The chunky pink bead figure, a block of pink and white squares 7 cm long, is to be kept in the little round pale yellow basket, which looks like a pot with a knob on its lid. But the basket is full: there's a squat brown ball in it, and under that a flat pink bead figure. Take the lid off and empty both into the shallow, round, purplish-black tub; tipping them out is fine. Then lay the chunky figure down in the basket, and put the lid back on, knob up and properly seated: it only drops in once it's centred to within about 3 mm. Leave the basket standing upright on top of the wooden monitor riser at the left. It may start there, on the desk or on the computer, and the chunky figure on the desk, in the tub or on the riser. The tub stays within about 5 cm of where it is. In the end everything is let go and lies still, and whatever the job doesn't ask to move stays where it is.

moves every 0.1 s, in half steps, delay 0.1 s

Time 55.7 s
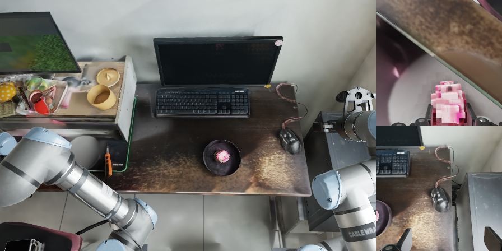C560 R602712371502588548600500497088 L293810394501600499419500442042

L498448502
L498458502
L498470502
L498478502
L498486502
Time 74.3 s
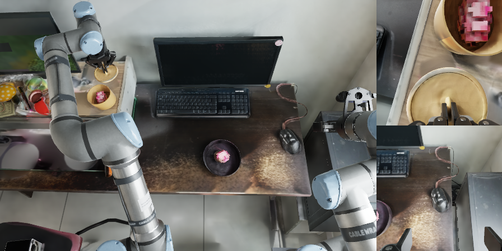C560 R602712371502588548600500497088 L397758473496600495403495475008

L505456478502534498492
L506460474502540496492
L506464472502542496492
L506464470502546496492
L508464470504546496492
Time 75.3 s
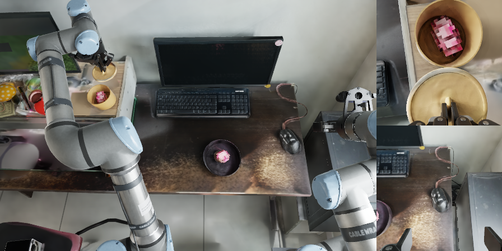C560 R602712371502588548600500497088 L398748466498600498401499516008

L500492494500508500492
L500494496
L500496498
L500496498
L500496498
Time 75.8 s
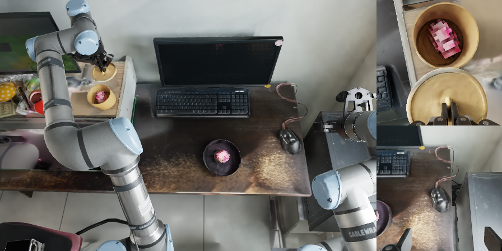C560 R602712371502588548600500497088 L398747466499600498402499521008

hold
hold
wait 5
L499502492
L495502480
L494502472
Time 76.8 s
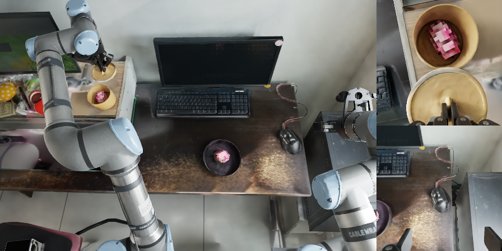C560 R602712371502588548600500497088 L399746465498600498402499521008

L490502463
L489502459
L489502457
L489502457
L489502457
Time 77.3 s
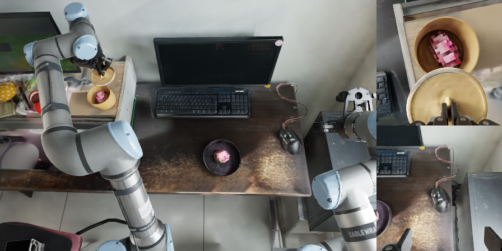C560 R602712371502588548600500497088 L397747460498600498402499521008

L489502457
L489504457
L489504457
L489504457
L489504457
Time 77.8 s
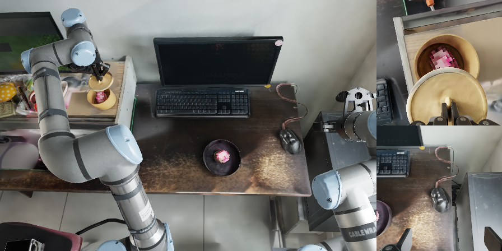C560 R602712371502588548600500497088 L396747454498600498402499521008

L489502457
L492502465
L492502467
L492502469
L492502473
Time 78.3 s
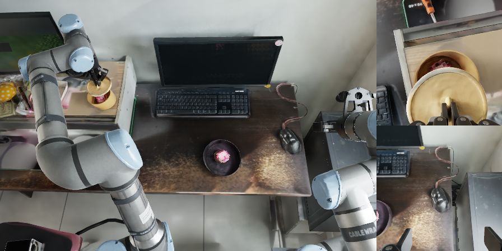C560 R602712371502588548600500497088 L395748448498600498402499521008

L492502473
L492502475
L494504476
L493502480
L495506484
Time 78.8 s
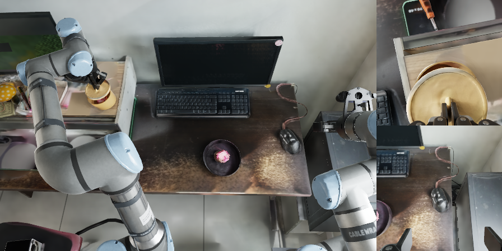C560 R602712371501588548600500497088 L394749444498600498402499521008

L497510490
L496512494
L498510496
L498510498
L498510498
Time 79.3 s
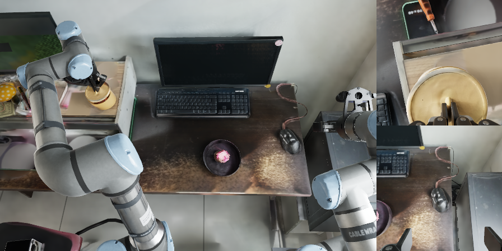C560 R602712371501588548600500497088 L394750442498600498402499521008

L498510498
L498510498
L498508500
L498508500
L498508500
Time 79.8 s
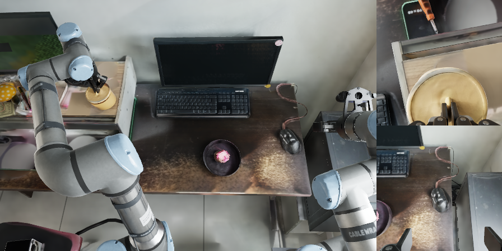C560 R602712371501588548600500497088 L394751442498600498402499521008

L498508500
L498508500
L498508500
L498506500
L498508500
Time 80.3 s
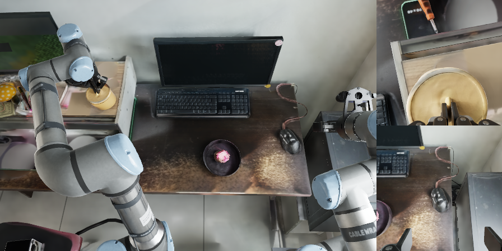C560 R602712371501588548600500497088 L394752442498600499402499521008

L498508500
L498508500
L498510500
L498510500
L498510500
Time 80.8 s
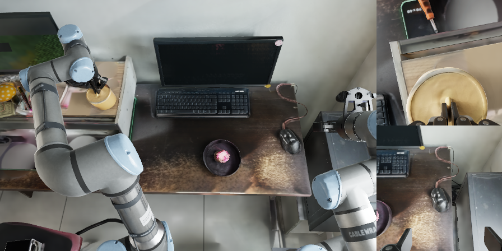C560 R602712371501588548600500497088 L394753442498600499402499521008

L498508500
L498506500
L498504500
L498504500
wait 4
L500500500500500500514
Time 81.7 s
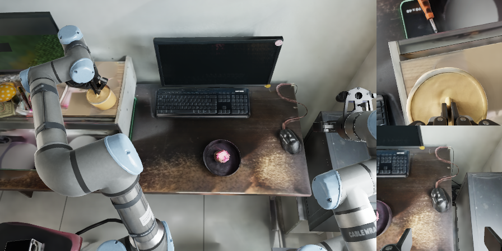C560 R602712371501588548600500497088 L394754442498600499402499521008

L502498500500500500510
L502496500500500500516
L502494500500500500516
L502492500500500500513
L502488500500500500506
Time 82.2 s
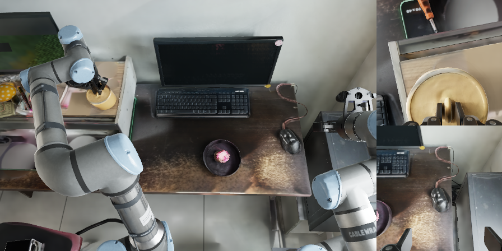C560 R602712371501588548600500497088 L393754442498600499402499521021

L502478500500500500505
L502470500
L502464504502500500509
L502460506502500500508
L503456510502500500520
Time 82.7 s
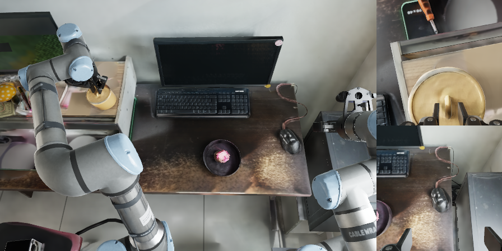C560 R602712371501588548600500497088 L393752442498600498402499521027

L505456512502500500520
L505456514500500500529
L507458516500500500526
L507458518500500500532
L507460518500500500527
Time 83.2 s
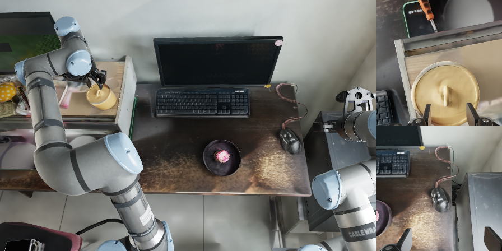C560 R602712371501588548600500497088 L394746444498600499402499521051

L507460518500500500532
L507460518500500500527
L505468514500500500519
L505476510500498500514
L504484506500498500505
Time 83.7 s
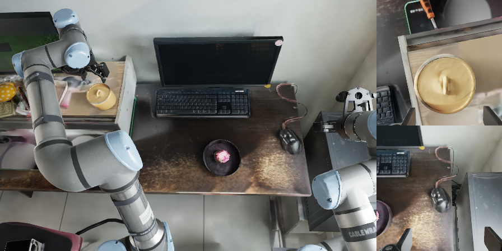C560 R602712371501588548600500497088 L394741447499600498402499521085

L504490502
L502494502
L502496500
L502496500
hold
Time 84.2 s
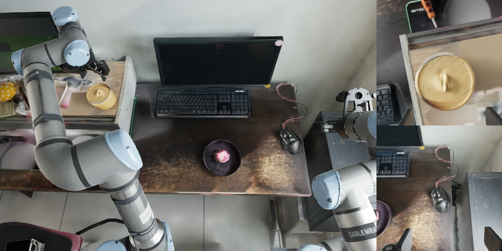C560 R602712371501588548600500497088 L394739447499600498402499520087

hold
hold
hold
hold
hold
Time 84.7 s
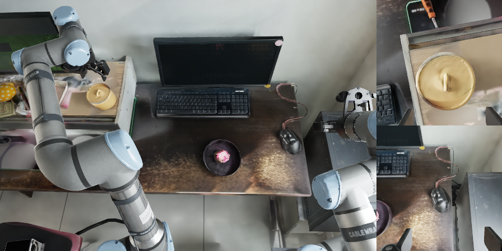C560 R602712371501588548600500497088 L395739447499600498402499520087

hold
hold
hold
hold
hold
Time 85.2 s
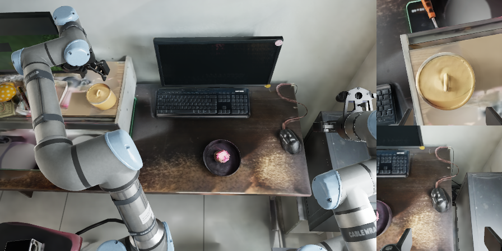C560 R602712371501588548600500497088 L395739447499600498402499520087

done
